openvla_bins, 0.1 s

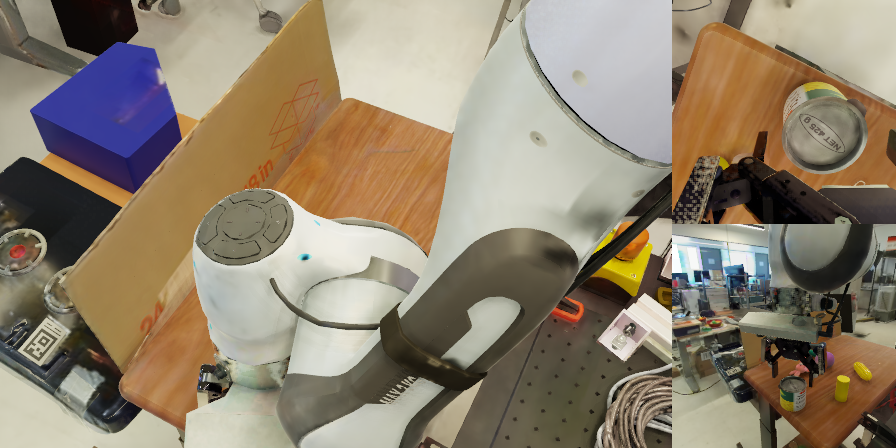R -62 213 770, 0 62 78, -100 -1 1, 88. Camera 797, 0 -63 -78

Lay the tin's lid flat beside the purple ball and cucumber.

128 130 130 128 128 128 255
